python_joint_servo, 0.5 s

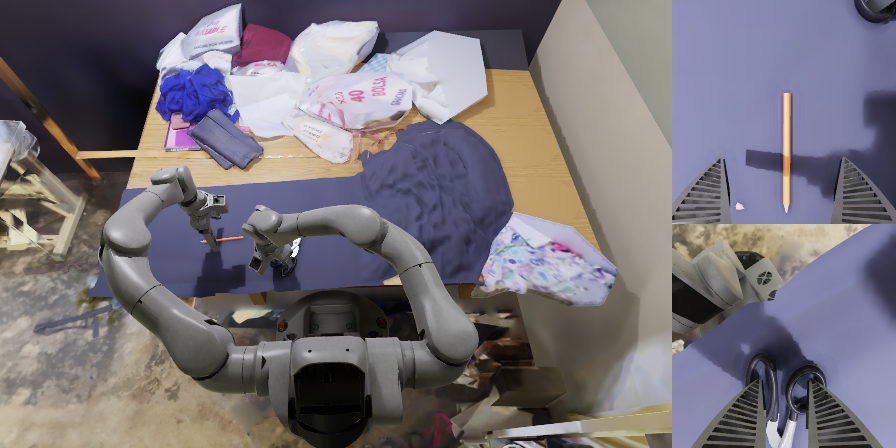R joints 8 17 -119 -68 18 -22 64, 433 168 23, 10 -6 -99, 51 86 0, 47. L joints -23 52 141 -72 -36 9 -58, 544 400 49, 1 -8 -100, -100 -10 0, 119. Camera -133 -15 1285, 49 -1 -87, -2 -100 -1
right.servo_j([0.142, 0.288, -2.080, -1.187, 0.319, -0.381, 1.112])
right.gripper.move(0.047)
left.servo_j([-0.403, 0.907, 2.457, -1.257, -0.625, 0.162, -1.019])
left.gripper.move(0.119)

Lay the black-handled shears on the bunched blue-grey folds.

right.servo_j([0.148, 0.286, -2.077, -1.193, 0.323, -0.386, 1.115])
right.gripper.move(0.093)
